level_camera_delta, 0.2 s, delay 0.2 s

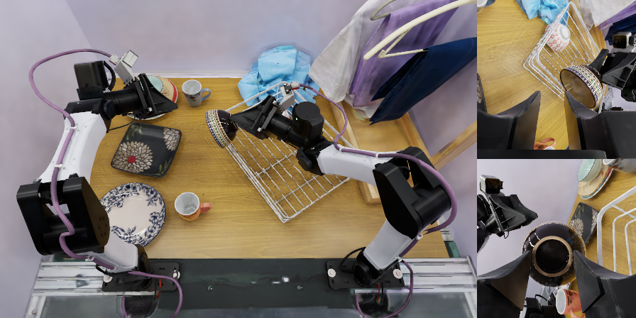R 2 635 487, -81 4 58, 27 91 33, 53. L -186 606 510, 71 38 59, 63 -72 -29, 32. Camera 853, 0 87 49, 100 0 0

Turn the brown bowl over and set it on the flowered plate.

R496470497499504529460 L536475453500507453502
